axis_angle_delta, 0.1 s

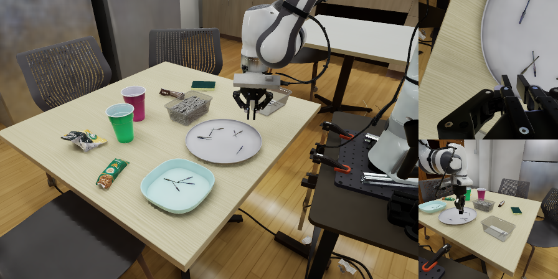R 442 -40 85, -2 0 -100, 96 29 -2, 16. Camera 215 790 583, 35 -74 -58, -91 -42 -1

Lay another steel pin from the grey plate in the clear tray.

position: -0.2 4.4 -0.7; rotation: 0.00 -0.12 -0.99 9.1; gripper: 1.5
